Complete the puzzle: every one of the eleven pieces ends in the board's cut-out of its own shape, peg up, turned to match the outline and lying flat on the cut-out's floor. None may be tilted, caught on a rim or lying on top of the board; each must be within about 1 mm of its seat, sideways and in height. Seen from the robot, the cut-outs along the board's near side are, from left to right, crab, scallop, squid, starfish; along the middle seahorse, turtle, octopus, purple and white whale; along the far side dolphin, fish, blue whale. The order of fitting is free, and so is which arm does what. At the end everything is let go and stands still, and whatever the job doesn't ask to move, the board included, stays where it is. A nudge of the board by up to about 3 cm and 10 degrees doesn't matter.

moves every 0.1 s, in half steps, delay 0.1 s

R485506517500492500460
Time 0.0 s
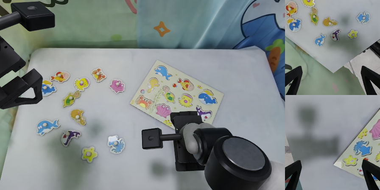C567 R530624267500600498496502600090e587537220 L447579288503600498575497434089e414506224

R468510539502482500460
R451514554502478502460
R445512556502478502473
R447512556502480502489e464518552
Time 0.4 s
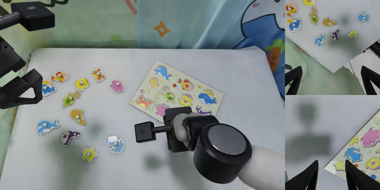C567 R524628275501600497485503599031e583541226 L447579288503600498575497434089e414506224

R445510560502480502500e462518552
R445514558502480500500
R444518547500480502500
R444518549500482502500
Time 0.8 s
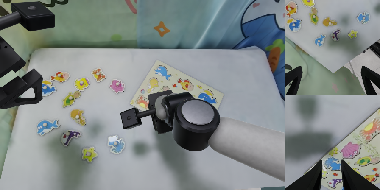C567 R514631288501600498471502596028e575546236 L447579288503600498575497434089e414506224

R445516556502482502500
R446516552502482502500
R446516550500482502500
R446518552500482502500
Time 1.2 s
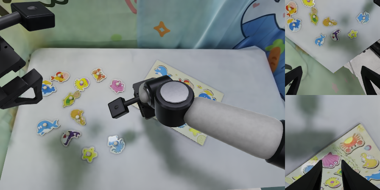C567 R506634299501600499460502592028e567551243 L447579288503600498575497434089e414506224

R444516551502482502500
R444518549500482502500
R442520549500482502500
R446518550500484502500
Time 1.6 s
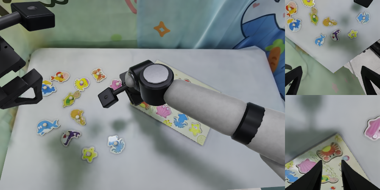C567 R497638310502600500450501586028e557556249 L447579288503600498575497434089e414506224

R444520545500482502500
R444522545500482502500
R448520540500482502500
R461512522500488504500
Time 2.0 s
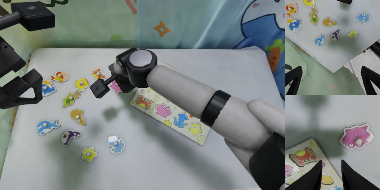C567 R489642318502600500440501580028e547560253 L447579288503600498575497434089e414506224

R467510518500490504500
R473512521500490502500
R475514521502492502500
R469510515502492502500
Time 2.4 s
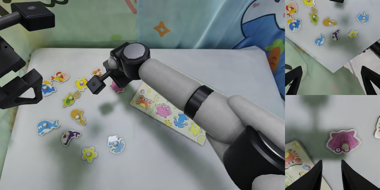C567 R486644322502600500436501577028e540562255 L447579288503600498575497434089e414506224

R475506511500494502500
R480506509500494502500
R484508507500494502500
R486510503500494502500
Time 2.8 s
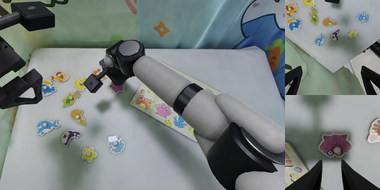C567 R484646324502600500433502574028e535563256 L447579288503600498575497434089e414506224

R486508505500494504500
R486506505502494504500
R486506505502494502500
R486506501
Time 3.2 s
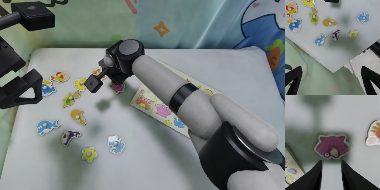C567 R484647325502600500430501572028e533563256 L447579288503600498575497434089e414506224

R488502501
R490500502
R492500502
R492500500
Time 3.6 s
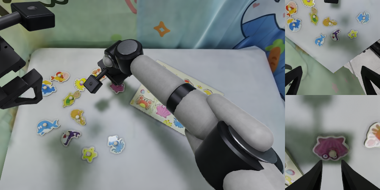C567 R483647325502600500430501571028e532563256 L447579288503600498575497434089e414506224

R492500500
R494500500
R496500500
R496498500
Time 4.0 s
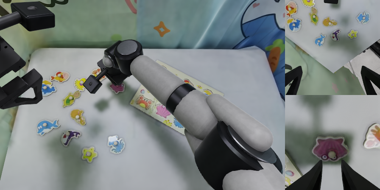C567 R482647325501600500430501571028e532564256 L447579288503600498575497434089e414506224

hold
hold
R502510500
R500518500
R500516498
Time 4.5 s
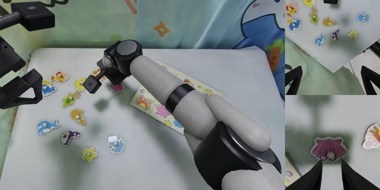C567 R482649325501600500430500571028e531564256 L447579288503600498575497434089e414506224

R500514498
R500510500
R500512498
R500512498
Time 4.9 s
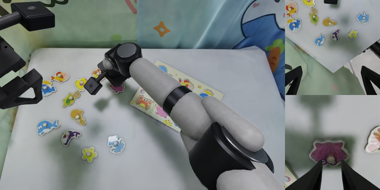C567 R482651325501600501430500571028e530565256 L447579288503600498575497434089e414506224

R500512500
R500510500
R498506500
R500504500
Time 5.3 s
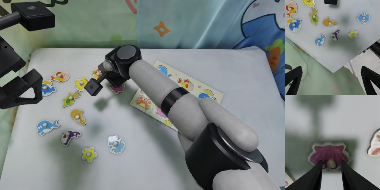C567 R482653325501600500430500571028e529566256 L447579288503600498575497434089e414506224

R500504500
hold
hold
hold
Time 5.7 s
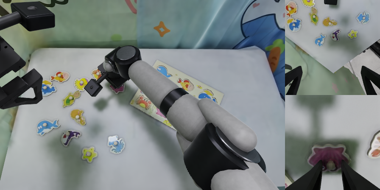C567 R482653325501600500430500571028e529566256 L447579288503600498575497434089e414506224

hold
R502500500500502500473
R502500500500502500473
R502500500500500500486
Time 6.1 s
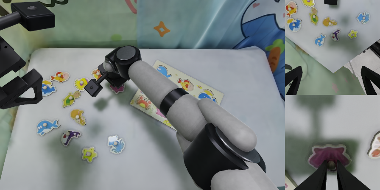C567 R482653325501600500430500571011e529566256 L447579288503600498575497434089e414506224

R502500500500500500491
R500500500500500500491
R500500500500500500491
R508478494498498500491
R517458489498496500491
R541454480498492500491
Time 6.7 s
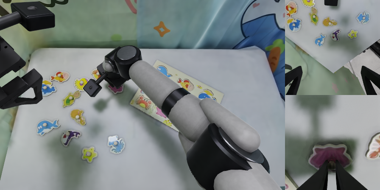C567 R482649323498600499428499569011e535564255 L447579288503600498575497434089e414506224

R561460473498490500491
R568474469496490498491
R570484467494490500491
R564486461494488502491
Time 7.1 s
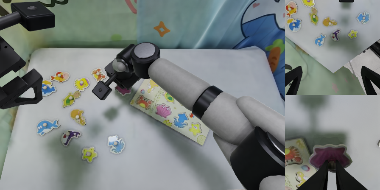C567 R491644318497600497424500564011e547560253 L447579288503600498575497434089e414506224

R562488465496490502491
R566494463496492500491
R564496461496490502491
R560498461496490502491
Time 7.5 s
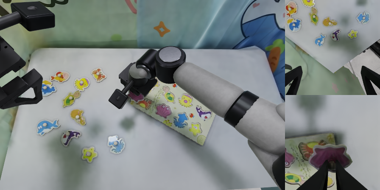C567 R502642310496600493419500558011e558557249 L447579288503600498575497434089e414506224

R564502463496490502491
R562502459496488502491
R556504461496490502491
R552508466496490502491
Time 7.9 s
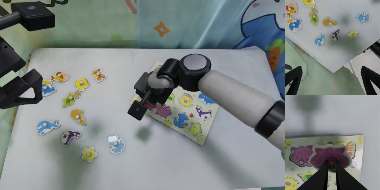C567 R514643302495599491415500553011e567553244 L447579288503600498575497434089e414506224

R543510472496490502491
R533512476496492500491
R527516481498494500491
R521518485498494502491
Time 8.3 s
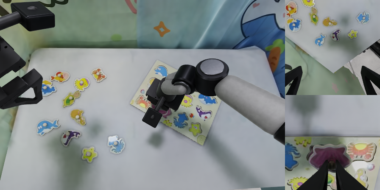C567 R520644299494599489412500548011e570552241 L447579288503600498575497434089e414506224

R519516487496494502491
R510516494
R506516502
R502514504
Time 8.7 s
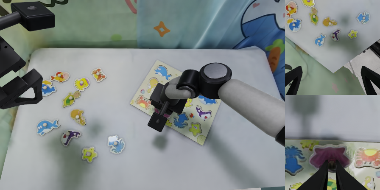C567 R523647297494599487411501546011e571553241 L447579288503600498575497434089e414506224

R496510506
R498508506
R502506508
R502506508
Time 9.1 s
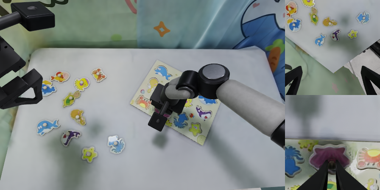C567 R523649298494599487411500546011e570555242 L447579288503600498575497434089e414506224

R502504506
hold
hold
hold
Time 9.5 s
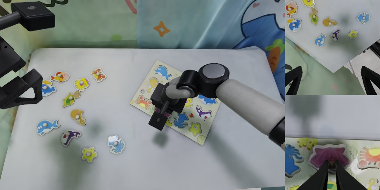C567 R524649298494599487411500546011e570555242 L447579288503600498575497434089e414506224

hold
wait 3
R502504500
R504508500
R504506498
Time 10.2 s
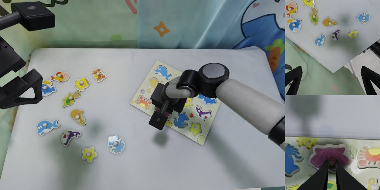C567 R524650299494599487411500546011e569556242 L447579288503600498575497434089e414506224

R502504500
R502504502
R504506504
R502506504
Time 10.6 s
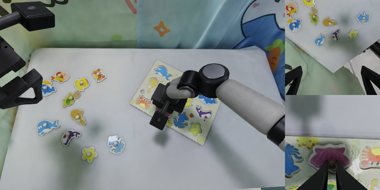C567 R525651299494599487411500546011e569556242 L447579288503600498575497434089e414506224

R504504506
R506502506
R506502508
R506502508
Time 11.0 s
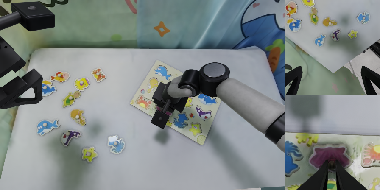C567 R526652301493599487411500546011e568557243 L447579288503600498575497434089e414506224

R502500506
hold
hold
hold
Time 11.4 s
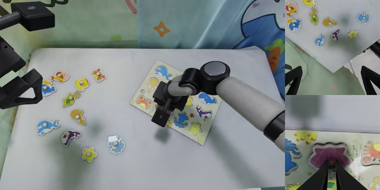C567 R526652301493599487411500546011e568557243 L447579288503600498575497434089e414506224

hold
R502500500500502500514
R502500500500502500512
R502500500500500500510
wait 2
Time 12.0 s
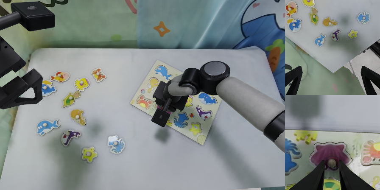C567 R526651301493599487411500546021e568557243 L447579288503600498575497434089e414506224

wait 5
R490480492500500500507
R479462485500502500507
R459458472
R452466466
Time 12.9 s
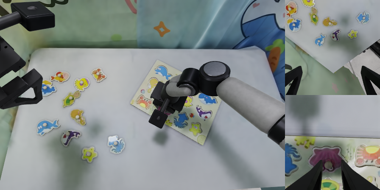C567 R521646299492599488412499547027e570555242 L447579288503600498575497434089e414506224

R456478462
R454486462
R450492458
R444490457
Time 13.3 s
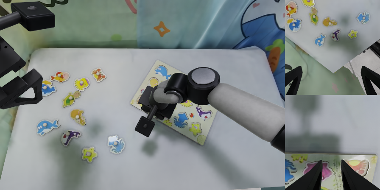C567 R511644291492599488412499547027e571552241 L447579288503600498575497434089e414506224

R442494455500502498500
R442498455
R442500455
R444502457
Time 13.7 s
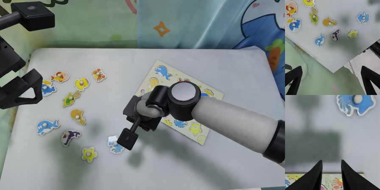C567 R500643283493599488412500548027e570552241 L447579288503600498575497434089e414506224

R448506458
R450508458
R465504472
R475506477
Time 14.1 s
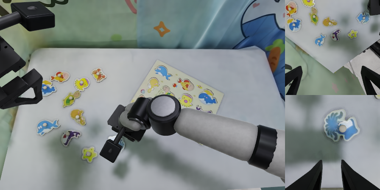C567 R491644277493599488413499548027e567554243 L447579288503600498575497434089e414506224

R477510479500502498500
R475510475
R477506477
R483504483
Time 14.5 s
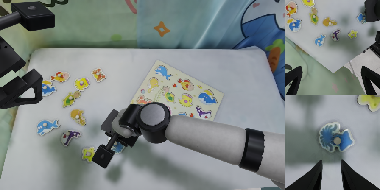C567 R488646274493599489413500549027e565556244 L447579288503600498575497434089e414506224

R489508487
R491510486
R493512488
R492510492
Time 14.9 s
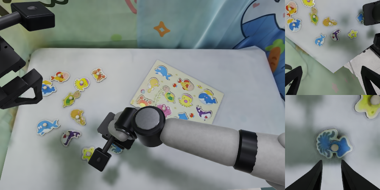C567 R486647273493599488413500549027e564557244 L447579288503600498575497434089e414506224

R492510492
R496510494
R498508494
R500504496
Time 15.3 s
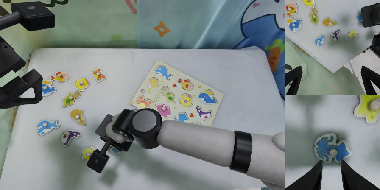C567 R485648272493599488413500549027e564558244 L447579288503600498575497434089e414506224

R500502496
R500502496
R500502496
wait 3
R494508496
R492512494
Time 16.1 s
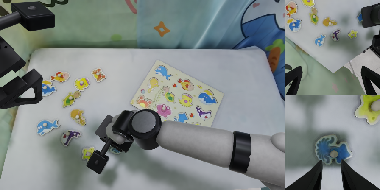C567 R485649271494599488413500549027e563559245 L447579288503600498575497434089e414506224

R492514494
R496512498
R498512500
R498512498500502500500
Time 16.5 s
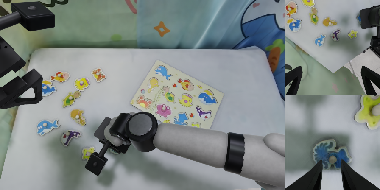C567 R484651270494599488413501549027e562560245 L447579288503600498575497434089e414506224

R498510498
R498508500
R498510500
R500508500
